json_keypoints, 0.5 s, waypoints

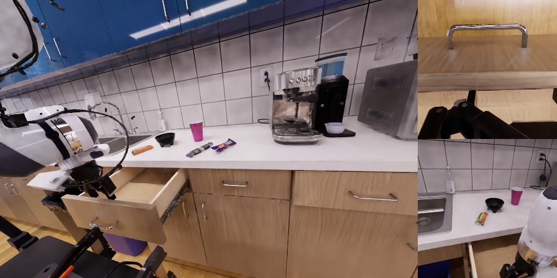R 339 236 123, 12 1 -99, -4 100 0, 87. Camera 85 -306 432, 90 33 -30, 30 -94 -14
{"arm": {"points": [325.1, 235.0, 242.3, 341.6, 182.4, 123.0, 336.8, 289.7, 123.4]}}

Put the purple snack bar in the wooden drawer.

{"arm": {"points": [308.2, 231.4, 281.1, 321.7, 178.0, 161.8, 317.0, 285.3, 161.5]}}
